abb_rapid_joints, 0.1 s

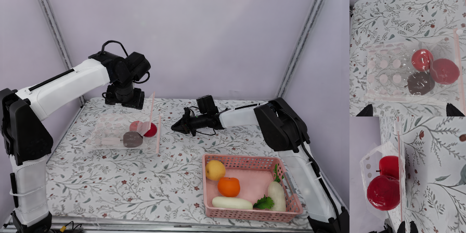R joints 33 140 98 6 -41 60, 447 27 71, 16 88 -44, 1 -45 -90, 4. L joints -35 113 116 -73 -27 -29, 400 204 239, 52 19 -83, 1 -98 -22, 80. Camera -181 6 668, 76 2 -64, 2 -100 -1
T_ROB_R: MoveAbsJ [33.4,139.5,97.8,6.3,-40.7,60.1], vmax, fine, tool0;
T_ROB_R: g_MoveTo 3.8;
T_ROB_L: MoveAbsJ [-35.5,113.4,115.7,-73.1,-26.9,-28.8], vmax, fine, tool0;
T_ROB_L: g_MoveTo 79.8;

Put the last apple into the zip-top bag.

T_ROB_R: MoveAbsJ [36.1,142.1,105.6,0.7,-38.1,68.2], vmax, fine, tool0;
T_ROB_R: g_MoveTo 0.0;
T_ROB_L: g_MoveTo 80.3;
